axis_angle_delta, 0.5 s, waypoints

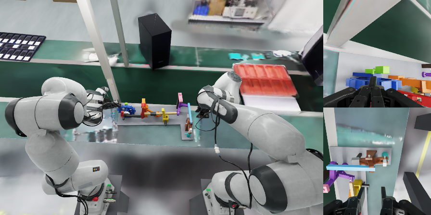R 400 -211 281, 2 25 -97, -100 -8 -4, 32. L 517 297 141, 39 -54 -74, 4 -80 60, 0. Camera -132 6 1185, 53 0 -85, 4 -100 2

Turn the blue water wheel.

right position: 0.0 0.0 0.0; gripper: 3.2
left position: -0.9 -3.3 1.9; rotation: 0.99 0.12 0.02 11.9
